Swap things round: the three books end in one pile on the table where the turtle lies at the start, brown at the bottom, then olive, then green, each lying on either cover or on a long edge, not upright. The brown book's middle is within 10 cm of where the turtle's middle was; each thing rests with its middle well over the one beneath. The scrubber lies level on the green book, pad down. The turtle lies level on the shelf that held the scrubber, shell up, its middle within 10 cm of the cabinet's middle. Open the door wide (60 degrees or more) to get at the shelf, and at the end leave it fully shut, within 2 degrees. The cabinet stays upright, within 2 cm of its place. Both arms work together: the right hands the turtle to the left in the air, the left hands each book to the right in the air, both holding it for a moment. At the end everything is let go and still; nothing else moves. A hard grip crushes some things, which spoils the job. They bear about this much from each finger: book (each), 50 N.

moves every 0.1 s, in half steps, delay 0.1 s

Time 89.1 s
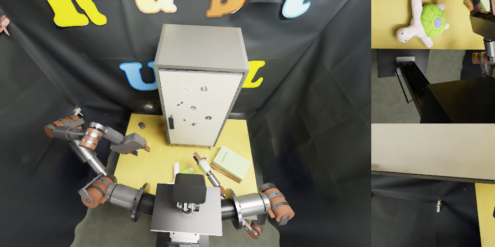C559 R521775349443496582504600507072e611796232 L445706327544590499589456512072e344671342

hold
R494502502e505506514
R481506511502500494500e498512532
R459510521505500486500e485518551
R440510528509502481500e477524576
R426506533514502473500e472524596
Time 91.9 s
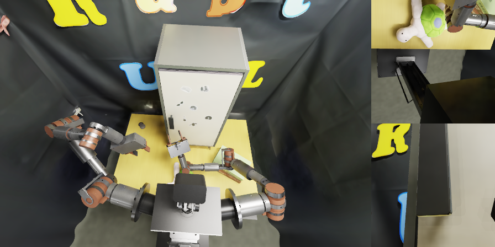C559 R484732373471432567592500539069e581772330 L445706327544590499589456512072e344671342

R493480520500500500490
R495486514500500500490
R493488514500500500490
R491484519500500500494e492498498
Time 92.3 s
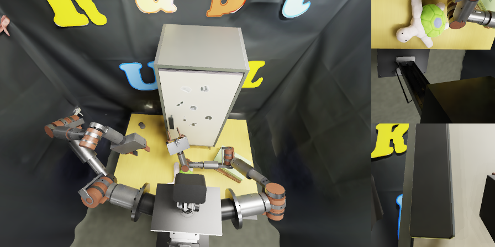C559 R483729376471432568592500539053e580770332 L445706327544590499589456512072e344671342

R491480519e492496498
R495482520
R495486514
R498494506500500502495
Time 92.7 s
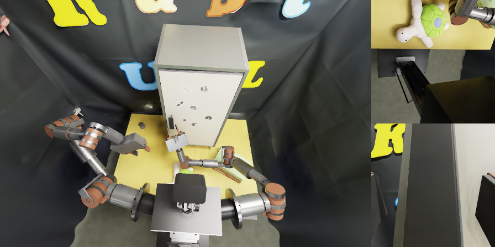C559 R481725380471432568592500539052e579768332 L445706327544590499589456512072e344671342

R500500502500500500495
R500500500500500500490
R500500500500500500490
R500500500500500500490
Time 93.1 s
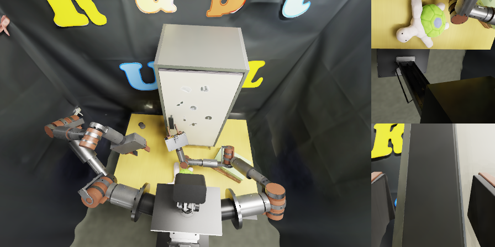C559 R481725380471432568592500539040e579768332 L445706327544590499589456512072e344671342

R500500500500500500490
R500500500500500500490
R500500500500500500490
R498500500500500500490
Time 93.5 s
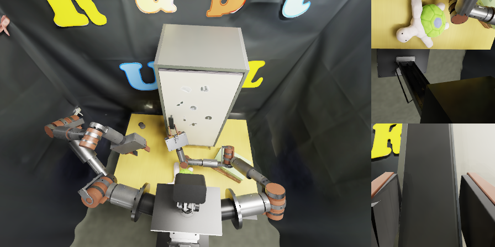C559 R481725381472432568592501539031e579768332 L445706327544590499589456512072e344671342

R500500500500500500495
R500500500500500500495
R500500500500500500495
R500500500500500500505
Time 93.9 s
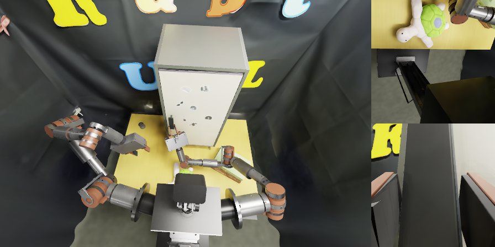C559 R481725381472432568592501539031e580768333 L445706327544590499589456512072e344671342

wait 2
R500498492500496500500e506502502
R502498474500488500500e525504509
R507498449500476498500e547506515
R514500429500466498500e565508520
R523502410498460498500e577508521
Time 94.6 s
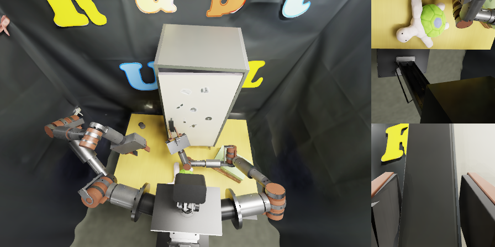C559 R482725371460433562585499553031e588769335 L445706327544590499589456512072e344671342

R530506402496460496500e581504519
R538504399494460496500e583502517
R540504405492462496500e575500511
R536504430494472498500e559498508
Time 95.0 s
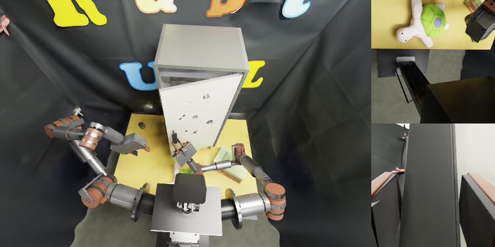C559 R489725349442436550566499575031e603770338 L445706327544590499589456512072e344671342

R524502460496484500500e536498504
R509502487496492500500e514500501
hold
hold
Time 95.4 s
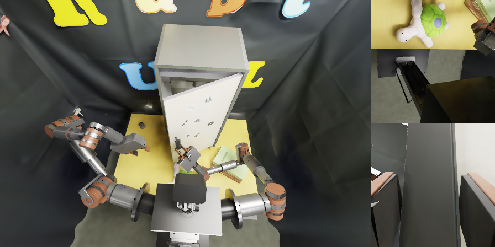C559 R492725343438437546560500580031e609769339 L445706327544590499589456512072e344671342

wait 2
R505498492500496502500e502496504
R520496469504490508500e507484512
R541494443509482513500e513470523
R563496422513474517500e520454533
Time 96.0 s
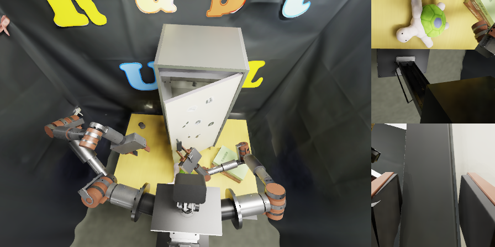C559 R495725339438434542555502584030e610767341 L445706327544590499589456512072e344671342

R588498404515466521500e527440540
R608502401513458519500e531430542
R625506408511450517500e533422542
R637508419509446517500e532418538
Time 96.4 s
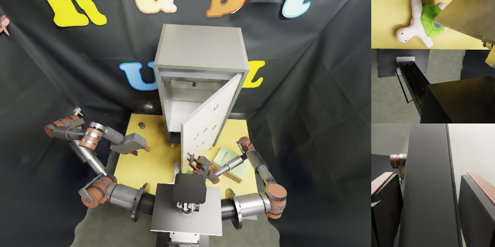C559 R516725318441421518526502597031e616754349 L445706327544590499589456512072e344671342

R640502437505448514500e528420532
R634500456500452508500e528424526
R616496471500458506500e523434519
R587496483498468504500e517452513
